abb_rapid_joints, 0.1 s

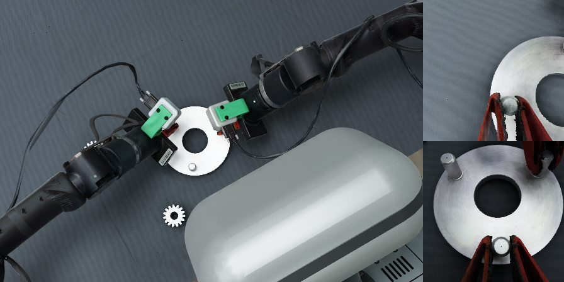R joints 4 139 -57 -40 -43 2, 319 -53 27, 9 67 -74, 99 -13 0, 14. L joints -7 144 -66 41 41 -9, 372 33 29, 17 -65 -74, -96 -26 0, 14. Camera 169 62 1031, 13 -8 -99, -51 -86 0
T_ROB_R: MoveAbsJ [4.3,138.5,-57.2,-39.5,-42.7,1.9], vmax, fine, tool0;
T_ROB_R: g_MoveTo 14.4;
T_ROB_L: MoveAbsJ [-7.0,143.7,-65.9,41.1,40.6,-9.1], vmax, fine, tool0;
T_ROB_L: g_MoveTo 14.3;

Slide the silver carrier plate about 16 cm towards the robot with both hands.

T_ROB_R: MoveAbsJ [3.3,137.6,-54.2,-42.0,-43.4,4.6], vmax, fine, tool0;
T_ROB_R: g_MoveTo 0.0;
T_ROB_L: MoveAbsJ [-6.0,142.8,-62.9,43.7,41.2,-11.2], vmax, fine, tool0;
T_ROB_L: g_MoveTo 0.0;
